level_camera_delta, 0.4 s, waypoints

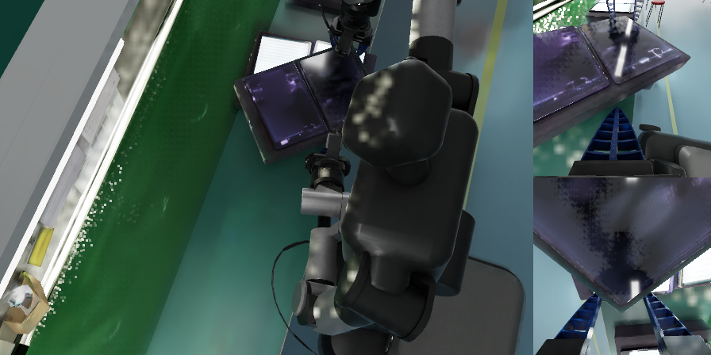R 245 1499 1031, -3 100 -6, -93 0 36, 66. L 179 1509 700, 12 58 81, 99 -1 -14, 0. Camera 1561, 0 93 38, 100 0 0

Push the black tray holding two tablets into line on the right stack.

R498501497499500500494 L500501506500500501501
